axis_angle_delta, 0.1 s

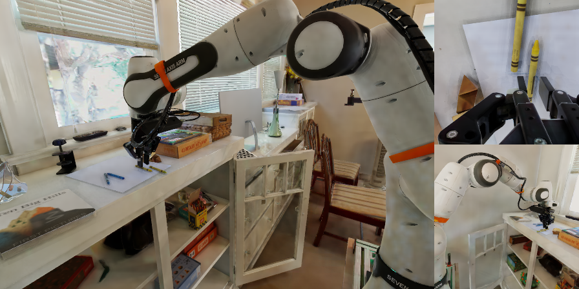R 740 112 30, 21 -1 -98, -1 100 -1, 22. Camera 125 526 294, 56 -78 -29, -82 -57 -2

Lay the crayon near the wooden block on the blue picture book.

position: 1.0 0.3 -0.9; rotation: 0.55 -0.80 -0.23 2.1; gripper: 2.2
